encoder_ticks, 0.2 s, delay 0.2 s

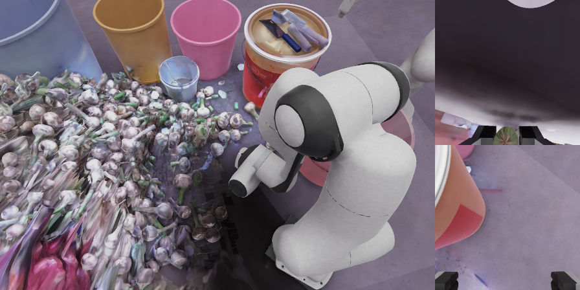R joints 0 -44 1 -156 -1 118 44, 337 -376 357, 11 -2 -99, 4 -100 3, 78. L joints -37 24 13 -157 -114 120 31, 259 153 19, 0 -82 -58, 98 12 -17, 19. Camera 189 563 900, 28 -33 -90, -77 -63 -1
2052,1548,2060,272,2039,3395,2551,78,1624,2323,2197,257,746,3415,2401,19

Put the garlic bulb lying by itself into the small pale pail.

2052,1548,2060,272,2039,3395,2551,78,1629,2319,2195,254,746,3415,2403,0
